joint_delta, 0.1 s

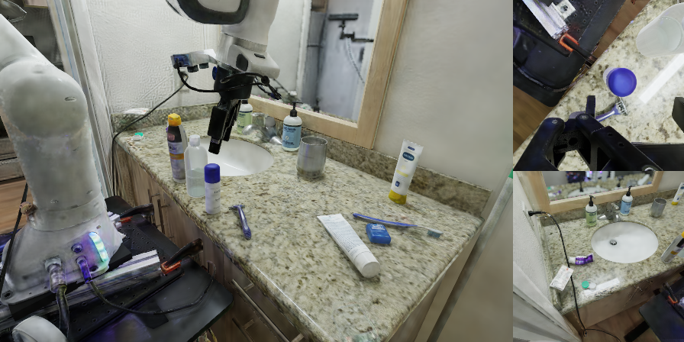R joints -5 -35 -27 -155 -8 111 33, 264 -146 172, -12 22 -97, 84 54 2, 75. Camera -99 -579 382, 67 60 -44, 67 -74 3

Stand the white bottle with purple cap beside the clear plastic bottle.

R499494509527504458514501
